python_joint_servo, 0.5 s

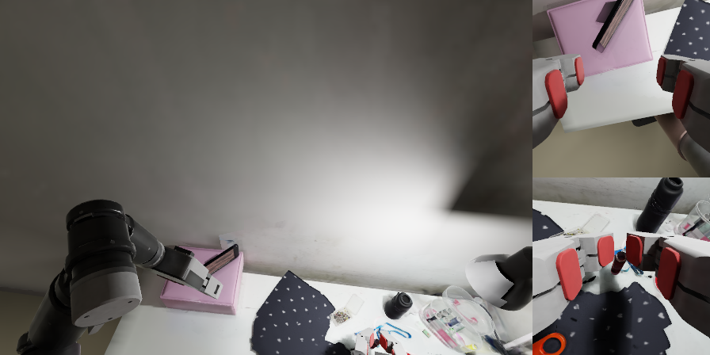R joints -118 82 33 -103 -67 79 76, 251 -325 81, 67 -32 -68, -26 -95 19, 17. L joints -104 -112 157 -116 7 133 -44, 339 171 238, 20 -7 -98, -37 -93 -1, 104. Torso joints 265. Base. Camera 77 -1 905, 69 -2 -72, -1 -100 1
right.servo_j([-2.052, 1.423, 0.579, -1.804, -1.164, 1.386, 1.322])
right.gripper.move(0.017)
left.servo_j([-1.808, -1.953, 2.743, -2.025, 0.115, 2.324, -0.774])
left.gripper.move(0.104)
torso.move(0.265)
base.move(0.000, 0.000, 0.000)

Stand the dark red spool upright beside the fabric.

right.servo_j([-2.049, 1.426, 0.582, -1.784, -1.164, 1.377, 1.335])
right.gripper.move(0.016)
left.gripper.move(0.105)
